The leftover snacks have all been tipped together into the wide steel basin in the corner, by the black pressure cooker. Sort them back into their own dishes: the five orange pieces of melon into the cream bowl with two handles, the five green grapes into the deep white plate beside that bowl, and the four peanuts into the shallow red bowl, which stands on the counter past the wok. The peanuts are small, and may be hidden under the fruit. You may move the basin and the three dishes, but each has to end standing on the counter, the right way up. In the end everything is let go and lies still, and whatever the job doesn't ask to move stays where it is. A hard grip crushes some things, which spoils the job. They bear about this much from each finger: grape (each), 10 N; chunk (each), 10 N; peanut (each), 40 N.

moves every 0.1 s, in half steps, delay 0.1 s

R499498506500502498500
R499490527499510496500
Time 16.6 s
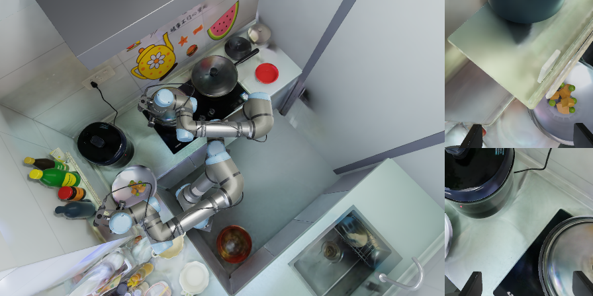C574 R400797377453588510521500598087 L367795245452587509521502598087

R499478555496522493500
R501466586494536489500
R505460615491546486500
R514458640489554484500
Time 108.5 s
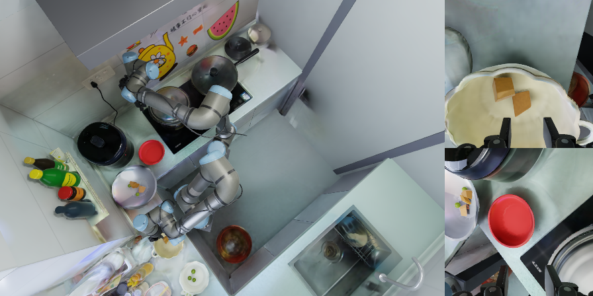C574 R380816399494588453511547587040 L409868217522593469576504565035

L485484517493504493500
hold
hold
hold
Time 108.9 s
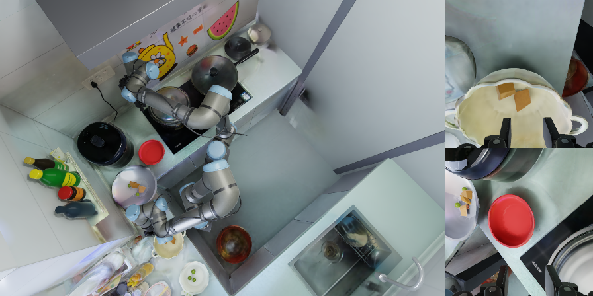C574 R380816399494588453511547587040 L407866220524591465577504564035

L484500510504506499500
L438504535515524501500
L377510578527550505500
L330518625538572506500
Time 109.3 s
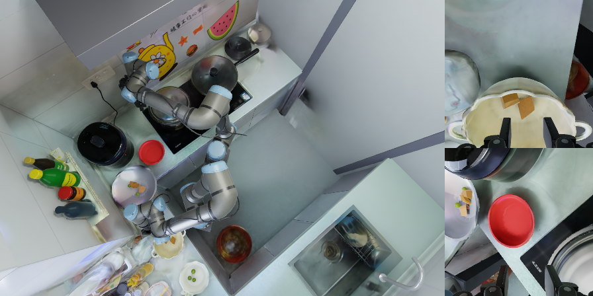C574 R380816399494588453511547587040 L397867226518594470585500553035

L310526670542584508500
L315532701542588508500
L344536714540586506500
L384534691532572506500
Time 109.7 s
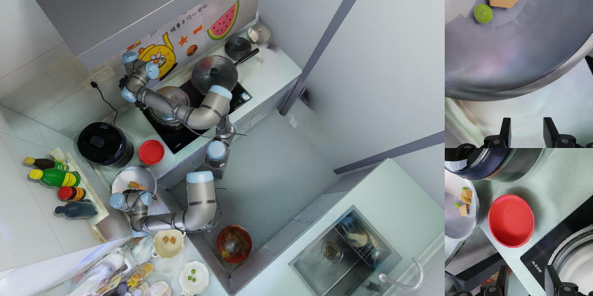C574 R380816399494588453511547587040 L363872260503600491600497500035

L433526630521548504500
L471512559509520502500
L493502514
hold
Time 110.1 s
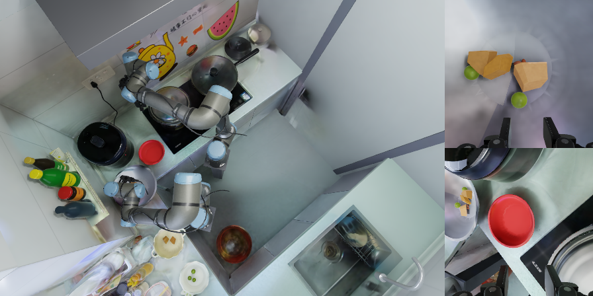C574 R380816399494588453511547587040 L355875276500600500598500479035

hold
hold
L500500500500500500507
L500500500500500500507
L500500500500500500507
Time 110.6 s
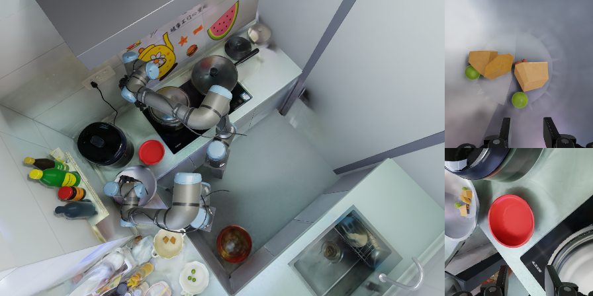C574 R380816399494588453511547587040 L355875277500600500598500479041

hold
L500500500500500500491
L500498500500500500491
L500498500500500500491
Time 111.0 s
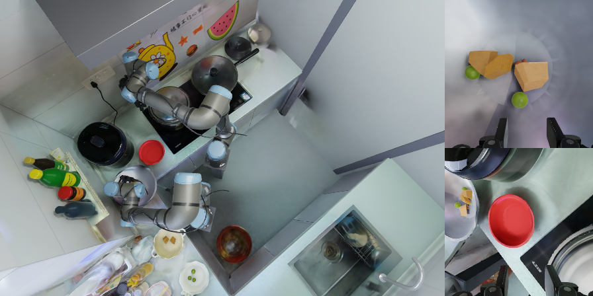C574 R380816399494588453511547587040 L355875277500600500598500479033

hold
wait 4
L494528501
L488590500
L488644500
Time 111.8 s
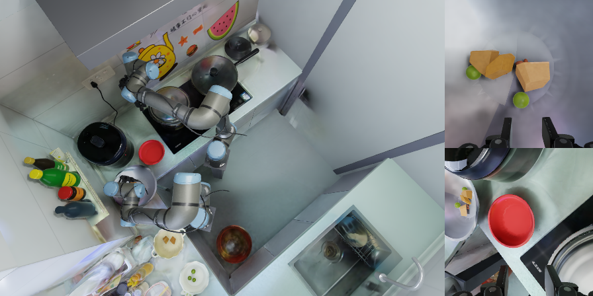C574 R380816399494588453511547587040 L354881277500600500598500479033

L496634501
L502572500
L504520499
hold
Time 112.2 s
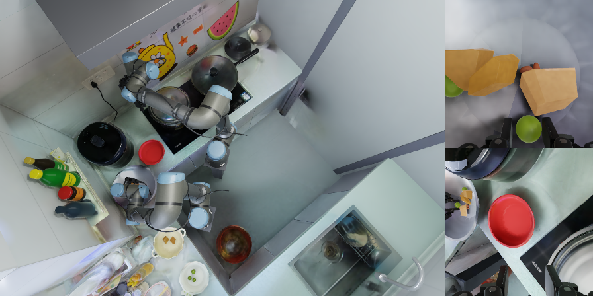C574 R380816399494588453511547587040 L353897277500600500598500479033

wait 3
L500502500500500500490
L500500500500500500490
L500500500500500500490
hold
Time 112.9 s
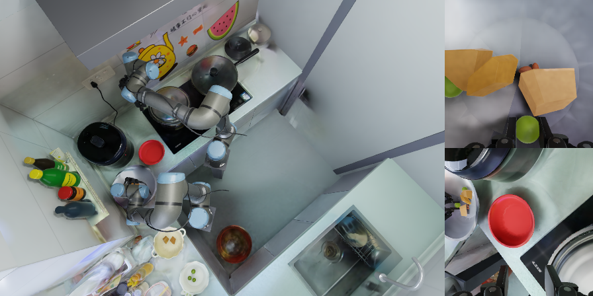C574 R380816399494588453511547587040 L353897277500600500598500479023

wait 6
L502478498
L503456495
L514420481506490509500
L526400468514480518500
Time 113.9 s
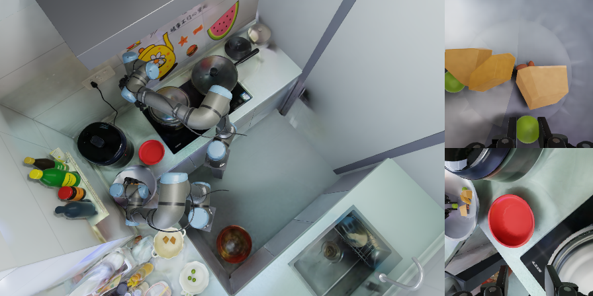C574 R380816399494588453511547587040 L354890276499600501598501480023

L543396450517472525500
L551404442517472525500
L560418433517472523500
L563422428517474523500
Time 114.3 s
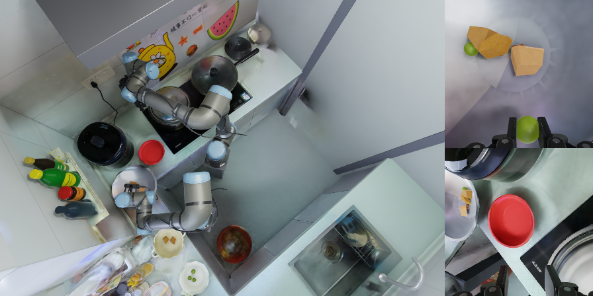C574 R380816399494588453511547587040 L363872265483598510598517499023

L566430423517474523500
L568432423517474525500
L568434423517472525500
L568434423515474523500
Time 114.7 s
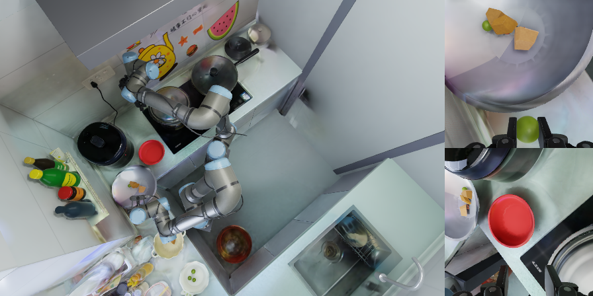C574 R380816399494588453511547587040 L376860251466592517593531519023

L567432421515474523500
L567432421517474523500
L541454449510482516500
L514480479504492507500
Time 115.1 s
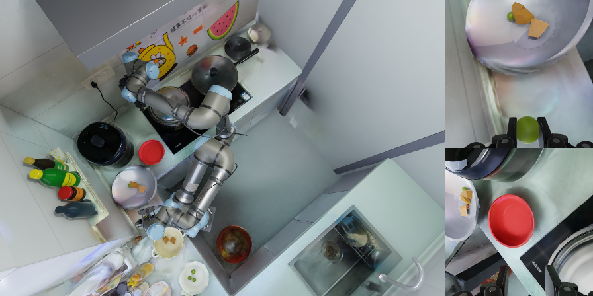C574 R380816399494588453511547587040 L388848237451585519584540537023

hold
hold
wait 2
L502504481500496498500
L513512432496486491500
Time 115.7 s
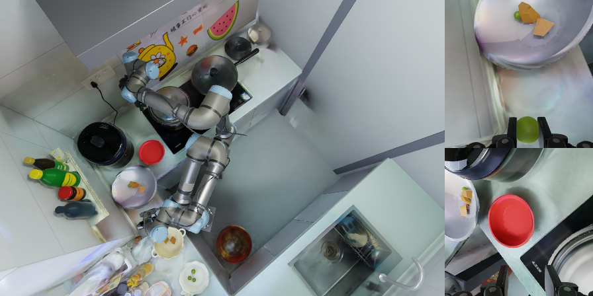C574 R380816399494588453511547587040 L388848237451585519584541537023

L531526363494474481500
L561540302492460473500
L600552263495452466500
L649562251496444460500
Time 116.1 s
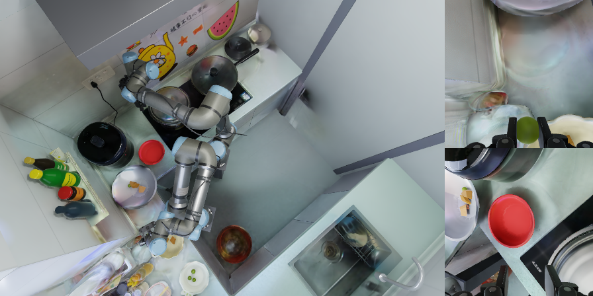C574 R380816399494588453511547587040 L398855205462592505579530554023

L690570263501442457500
L721574295504442458500
L731574340506448462500
L718566388508454468500
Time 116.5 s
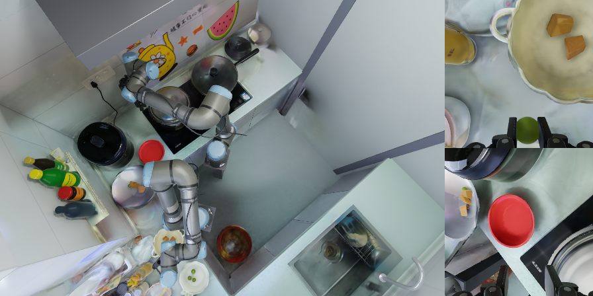C574 R380816399494588453511547587040 L436868166488599497559510580023

L678554431507464474500
L615534464505476485500
L550514486503490493500
L512502498
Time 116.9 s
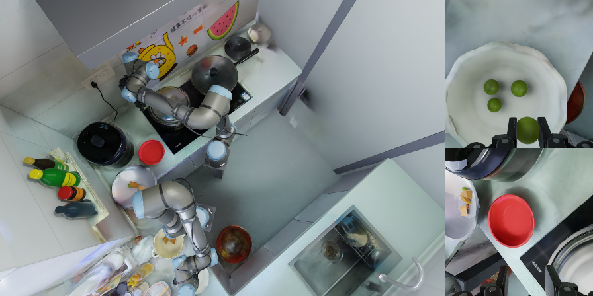C574 R380816399494588453511547587040 L460876157500600500545500589023

hold
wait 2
L503512495
L506542489
L507580484
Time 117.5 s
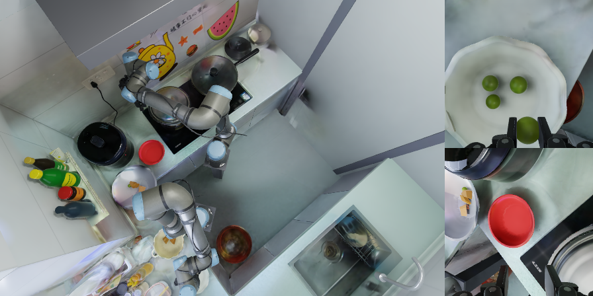C574 R380816399494588453511547587040 L460878156500600500545500589023

L506602489
L503598495
L500568500
L498532502
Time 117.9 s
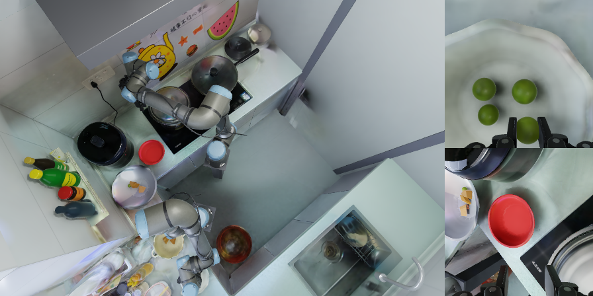C574 R380816399494588453511547587040 L461895154500600500545500589023

L500508500
hold
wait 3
L500500500500500500507
L500500500500500500507
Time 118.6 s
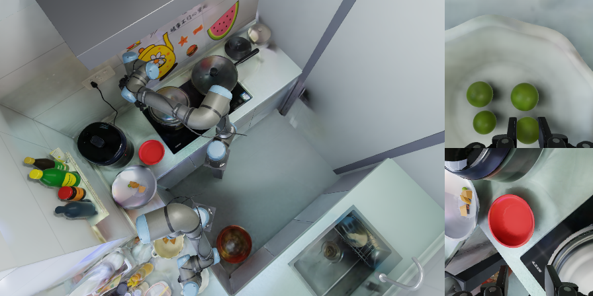C574 R380816399494588453511547587040 L461896154500600500545500589023

L500500500500500500507
hold
L498478502
L497456505
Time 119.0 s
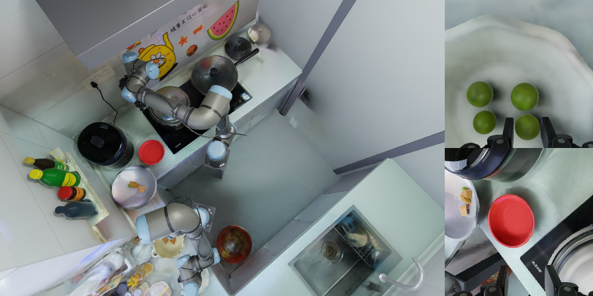C574 R380816399494588453511547587040 L461896154500600500545500589030

L489418525498506490500
L481400545496514480500
L471394567495518475522
L467404578495518475522
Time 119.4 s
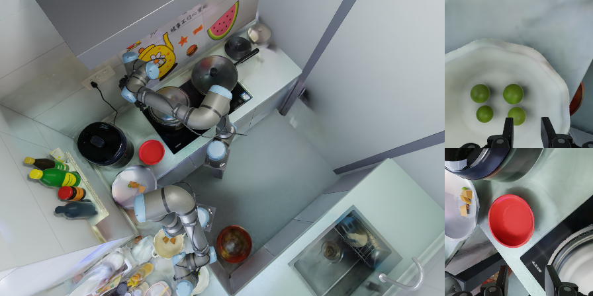C574 R380816399494588453511547587040 L458879161509600498551497586031

L459416590493518475521
L457424597493518475508
L455430601495518476500
L457432601495518476500
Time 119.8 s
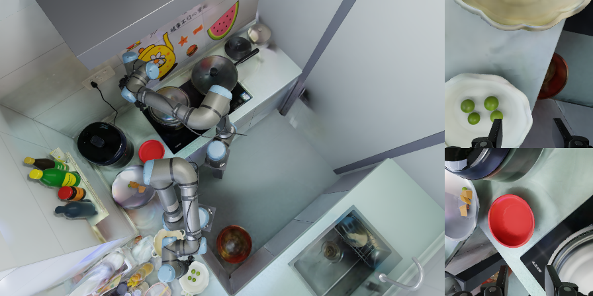C574 R380816399494588453511547587040 L450864179525597493560491580052

L455430601495518475500
L455430601495518475500
L455430601495518475500
L455432599493518477500
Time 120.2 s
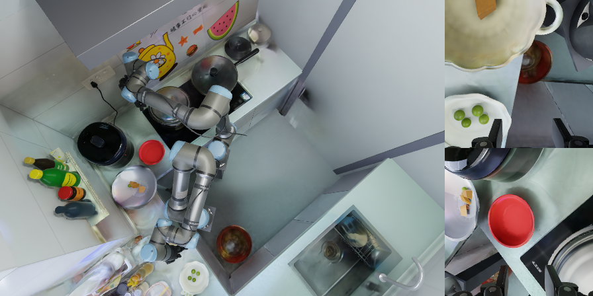C574 R380816399494588453511547587040 L442851197539591486567483573052

L472458563495510485500
L489482525499504494500
hold
hold
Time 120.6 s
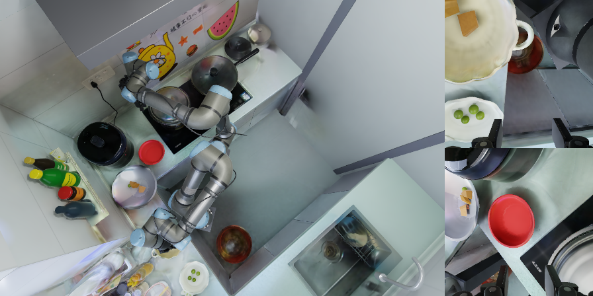C574 R380816399494588453511547587040 L439846205544588482569480570052

L486506501501500504500
L444518503501500514500
L384536512504502528500
L325552532510502539500
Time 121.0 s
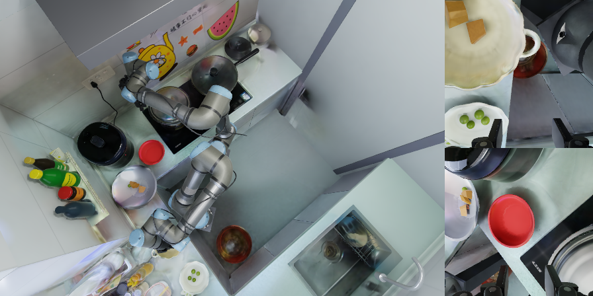C574 R380816399494588453511547587040 L429849206536592483570485570052

L283566565518502545500
L255574612526500548500
L254578663534502546500
L269578709543502540500
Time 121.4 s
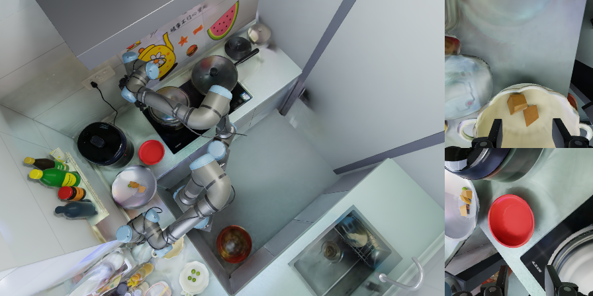C574 R380816399494588453511547587040 L386862224507600497573497568052

L364548644529502523500
L391544657532502516500
L405544681535502513500
L397554736546504513500
